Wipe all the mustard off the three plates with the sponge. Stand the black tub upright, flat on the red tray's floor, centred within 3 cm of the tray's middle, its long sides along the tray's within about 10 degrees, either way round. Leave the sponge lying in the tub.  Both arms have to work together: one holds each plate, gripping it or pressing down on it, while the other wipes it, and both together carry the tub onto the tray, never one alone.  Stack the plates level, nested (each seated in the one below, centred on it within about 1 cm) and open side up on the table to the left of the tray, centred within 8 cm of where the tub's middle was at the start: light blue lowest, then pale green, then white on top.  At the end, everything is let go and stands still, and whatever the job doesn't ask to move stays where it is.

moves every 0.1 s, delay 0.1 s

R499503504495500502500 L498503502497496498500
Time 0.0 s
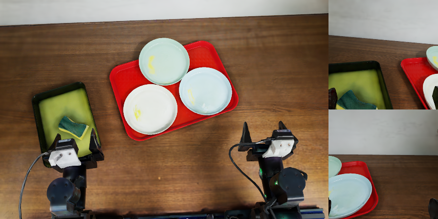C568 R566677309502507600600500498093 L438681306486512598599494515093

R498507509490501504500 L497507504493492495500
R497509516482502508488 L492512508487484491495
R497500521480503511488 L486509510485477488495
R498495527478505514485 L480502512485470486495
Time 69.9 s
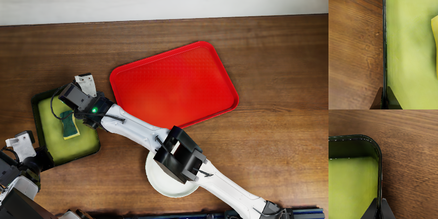C568 R432715347468573561594515531003 L401718303488574566593485534003

R501502498
R501502498
R501501498
R501502498
R501502498
R501501498
R502501498
R502502498
R501502498
R502502498
R502502498
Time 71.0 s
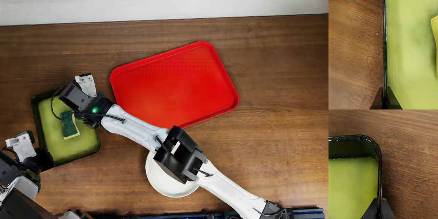C568 R432715347468573561594515531003 L401718302488574566593485534003

R503492497 L501490499
R505483495 L503481498
R508470493 L503467498502501502497
R510457494 L503457501504502503497
R511445497502502501498 L502449505507503504497
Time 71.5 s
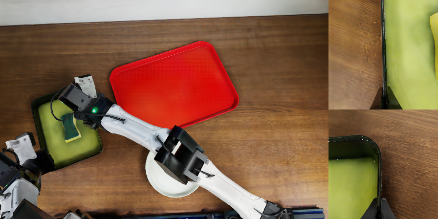C568 R433714344468576557593514533003 L404715298489579560592484537003

R510436501505503502498 L500443509509504505498
R518436504506505502498 L505444514510506506497
R525439507506506502498 L510447518511507506497
R546451508506516502498 L516459532510517505497
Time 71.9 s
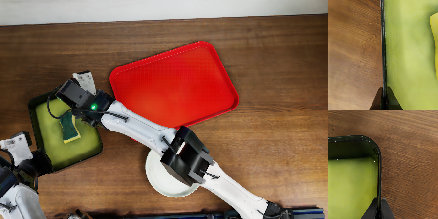C568 R435705342468577555593515534003 L407705295489580558591485538003

R563462508506526502498 L519468544510527504498
R573471506505532501498 L524477553510532503497
R575476505505532501498 L528481555510532503498
R572477504505532501498 L532482557510532503498
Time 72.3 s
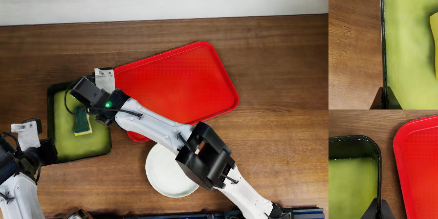C568 R455699343483577562599513511003 L416700305505580560597483515003

R571477503506532502498 L533481559511532503498
R569478501506532501498 L537481561511532502498
R568479499506532501498 L540482560511532501498
R565480498507532501498 L544483561511532501498
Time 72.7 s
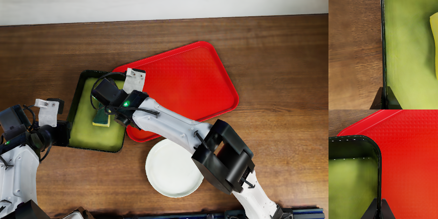C568 R474699343502577564598512483003 L426700317522579557598482487003

R563481497507532501498 L546483561511532500498
R561482496507532500498 L550484561510532499498
R559484495507531500498 L553484561510531499498
R556485495507531500498 L556485560510531498498
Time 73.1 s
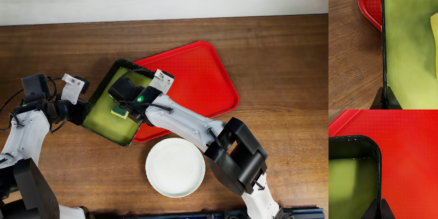C568 R496699343526576559585511448003 L443701336541579545586482453003

R555485495507530499498 L559485559510531497498
R552486495507530499498 L562486559510531496498
R550487495507530498498 L565486558509531495498
R546487496507529498498 L566486556509530495498
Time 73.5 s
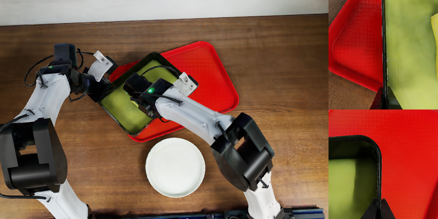C568 R514699341544576547563511423003 L461701352554579529566481427003

R541488498507528497498 L565487554509529494498
R529492501507522497498 L552490546509523494498
R520499503507517497498 L540496539509518494498
R513508506505510498498 L527506527507511494498
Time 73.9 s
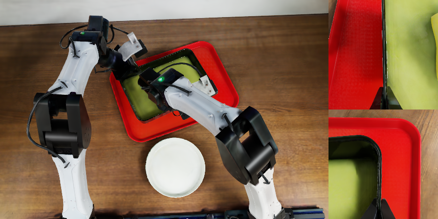C568 R527699339557575533538511408003 L480701366561578512541482411003

R511513508504505498498 L520512520506506494498
R507518507503502498498 L514518516505502494498
R508521506502501497498 L512521515504501495498
R507521503 L511523511502501495498
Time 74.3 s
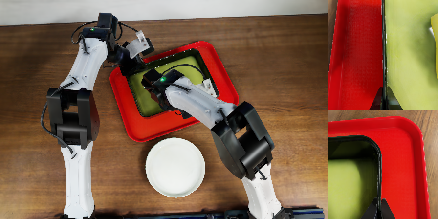C568 R530705342559573533532516407003 L484706371563577512536485408003

R506521500 L510525507500501495498
R505517499498499497498 L508521505500500495498
R504513498498499497498 L507517503500500495498
R504510498498499497498 L506515502500500495498
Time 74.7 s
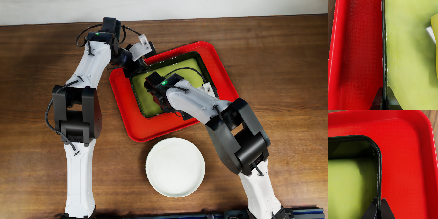C568 R530712343560573533531517406003 L485713373563577512535487407003

R504510498498499497498 L506515503500500495498
R504507498498499497498 L506512502500500495498
R504504497498499497498 L506508502499500495498
R503501497498499497498 L506505502500500495498
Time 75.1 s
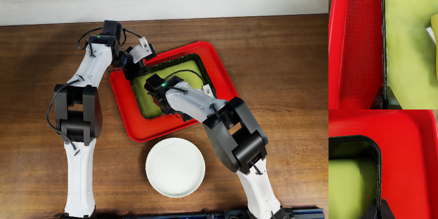C568 R531715343560573533531516406003 L485716373563577512535486407003

R503500497499499498498 L505504503500500495498
R503500498499499498498 L506504502500500495498
R503500497499499497498 L506504502500500495498
R502500497498499498498 L505503501499500496498
R501500498 L504501501499500497498
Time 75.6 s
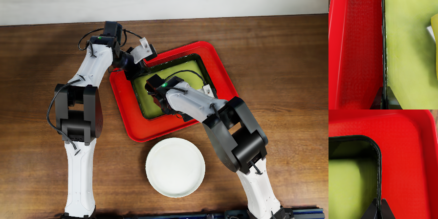C568 R531715343561573533531516406003 L486717373564576512534486407003

R500500498 L503501501
R500500498 L503501501
L502499501
L502498502
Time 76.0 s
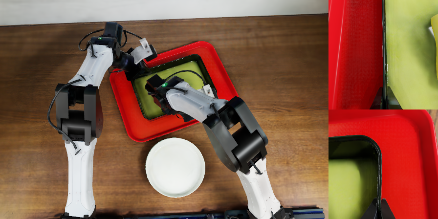C568 R532715343561572532532515406003 L486717373565575512534485407003

L502499502
L502499502
R500500499500499500540 L501499502501500499540
R500500499500499500540 L501499502501500499540
R499499501501500501524 L498501499499499501523
R498498503502501502500 L495505498498499504500
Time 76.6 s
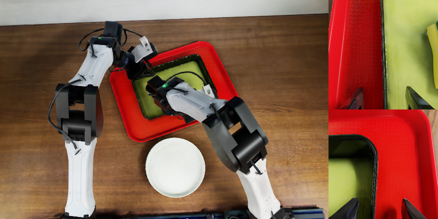C568 R532716342562572531534512407042 L489716374569571512532485407041

R498497503503502502500 L494506498499499505500
R498497503503502502500 L494506499499499505500
R498497503503501501500 L494506499499499505500
R498497503503501501500 L496505499499499504500
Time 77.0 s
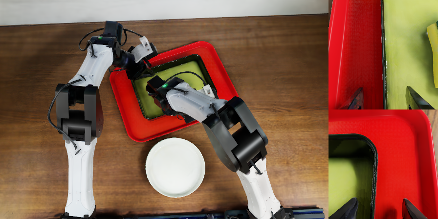C568 R532716342562572531534512407042 L488716374569572512533484407041

R498497503 L498503499
R497488500503501502500 L496494500502500501500
R496479498504501503500 L494485500503500500500
R492463495505500503500 L492470501504500499500
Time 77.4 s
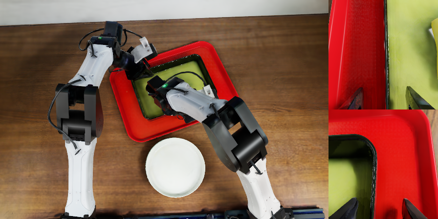C568 R532715342562572531532513406042 L487717374566574512534485407041

R489449492505499504500 L489455502506500499500
R503444494499493507500 L487443492504495499500
R520445496491489509500 L488432483503491500500
R544449490479479509500 L491436459497484501500
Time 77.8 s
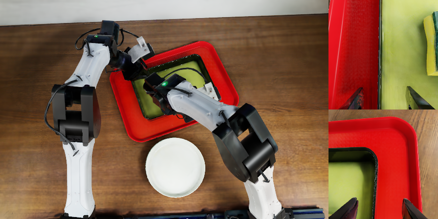C568 R531702339558574534534515407042 L484712370565575511536482408041

R561458484470470508500 L493451442492480502500
R562468476471458509500 L494470430484473503500
R555475470476449512500 L495482427480469504500
R543480466485441509500 L497488425478467505500
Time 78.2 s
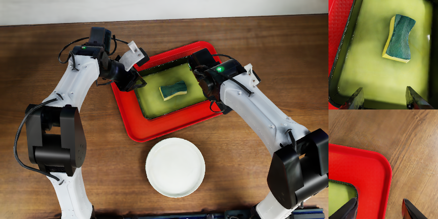C568 R553686335542586528552502415042 L481698351560578517554476420041

R534482465494436506500 L497491425479467505500
R523489466501436500500 L495492427480467505500
R517494468505439496500 L494494427481467504500
R508501474507446492500 L494496426480466504500
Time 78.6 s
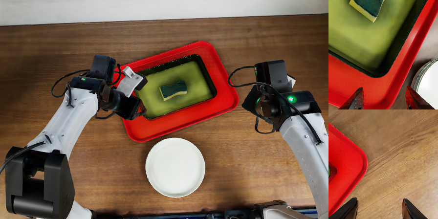C568 R567679326520589540583506445042 L481697328551585514574465443041

R504505478508452491500 L494498424478465505500
R499506484507461493500 L494503430480467505500
R498505488506468495500 L494507437483469504500
R494504494504477497500 L494513446485473504496
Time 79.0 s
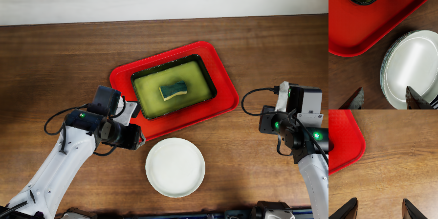C568 R573679317506583555599501488042 L480696301541591509590461480041

R492503497502485499500 L494516454487477504500
R492503499502490500500 L494515465489481503500
R495502500501494501500 L494513472492484503500
R496502499501496501500 L496509483495489502500
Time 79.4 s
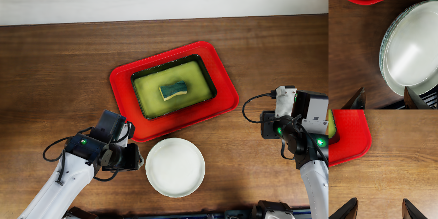C568 R572679315501582558600499501042 L479700286537593504593463504038

R497502499501497501500 L496505490498493501500
R497502499 L497504494499496501500
L497503494
L497503495
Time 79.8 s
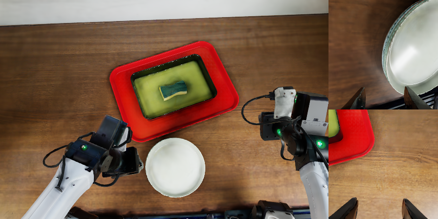C568 R571680315499581558600499503042 L479701284536593504593464512038

L497503495
L498502496
L499501498
hold
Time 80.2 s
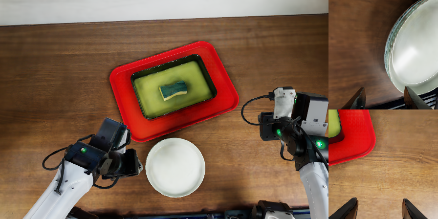C568 R571680315498581558600500504042 L478701283535594504593465512038

hold
hold
L505510500
L510520501
L513529500
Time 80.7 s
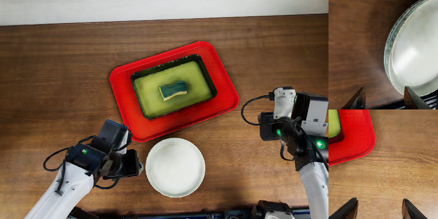C568 R571680315498581558600500504042 L479702283535593505593464511038

L512534498497499501500
L510532497496498502500
L508529498496498502500
L506523499497498502500
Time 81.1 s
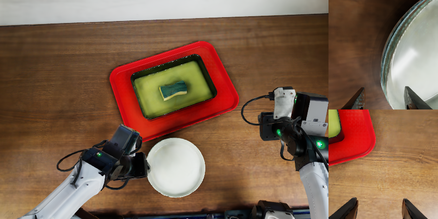C568 R571680315498581558600500504042 L484712284536593506593463510038

L503519499497498502500
L501512498
L500507499
L500504499
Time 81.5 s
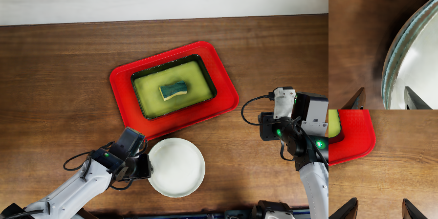C568 R571680315498581558600500504042 L486717284535593505593464511038

L500504500
L500503500
L499503500
L499502500
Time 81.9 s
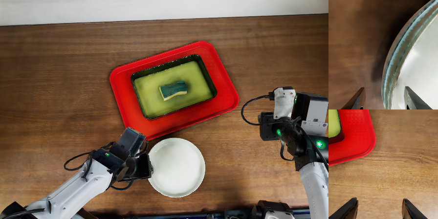C568 R571680315498581558600500504042 L486718283535594505593465512038

hold
hold
hold
hold
L500500501501500499462
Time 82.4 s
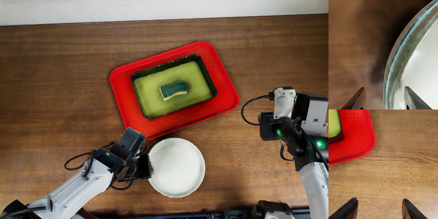C568 R571680315498581558600500504042 L485718283534594504593465512038

L500500501501501500462
L500500500500501500487
L499501499500501500492
L499501499500500500492
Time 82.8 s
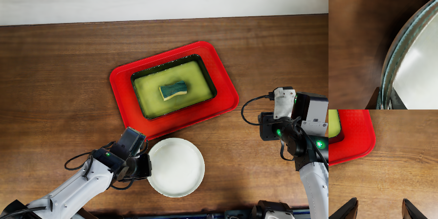C568 R571680315498581558600500504042 L486718284535593504593464512009

L499501499500500500492
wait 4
L500491499503500499492
L500481499506500497492
L501467501506499496492
L505455506506499495492
L510443510506497494492
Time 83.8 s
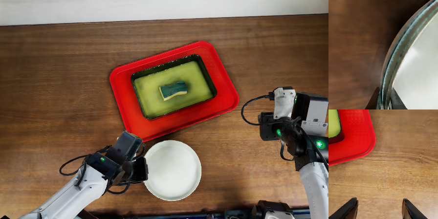C568 R571680315498581558600500504042 L483716281533594506593466512009

L515431518508496493492
L509429521508495492492
L500433521506494492492
L478452524505493493492
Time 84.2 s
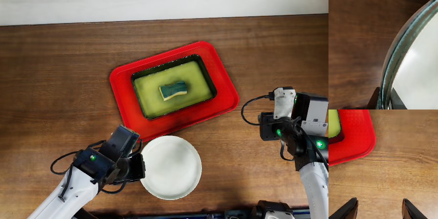C568 R571680315498581558600500504042 L481700281531595506594468516009

L463466529505494493492
L451476530506497493492
L449479531507500493492
L448481533508503493492
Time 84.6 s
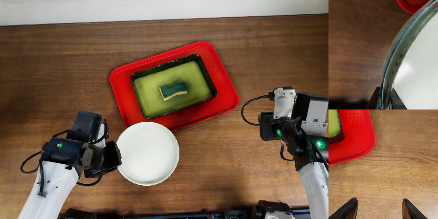C568 R571680315498581558600500504042 L464695287530595508590469532009

L447482534508504494492
L445483535509504495492
L443484536509504496492
L441485535509503497492
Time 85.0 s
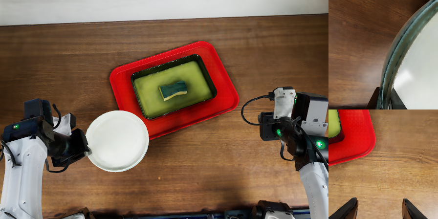C568 R571680315498581558600500504042 L442694295531595508587468538009

L439486536509501497492
L437486535508500498492
L436487535508499499492
L439489533507498499492
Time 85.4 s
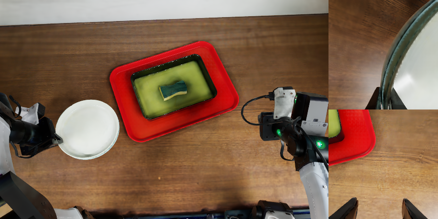C568 R571680315498581558600500504042 L423694302532594510585467541009

L442490531506497500492
L454499526506498500492
L463507522506498500492
L479518517506499500492
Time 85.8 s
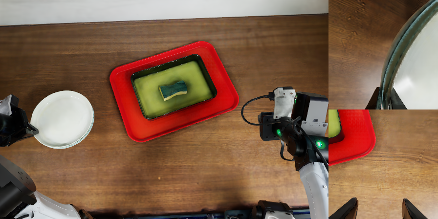C568 R571680315498581558600500504042 L403696309532594511583466544009

L487524515506500500492
L496528510505500499492
L503533504502499496492
L504530503502499496492
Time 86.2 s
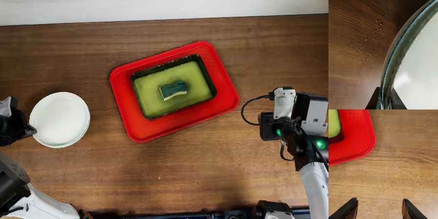C568 R571680315498581558600500504042 L398706312529595514585468542009

L503524504502499496492
L502515506503499497492
L501510506503499497492
L501508506503499497492
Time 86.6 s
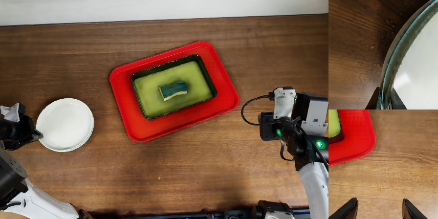C568 R571680315498581558600500504042 L398716311530595513584467543009

L501508506503499497492
L501505506503498497492
L501504505502498497492
L501503504501498498492
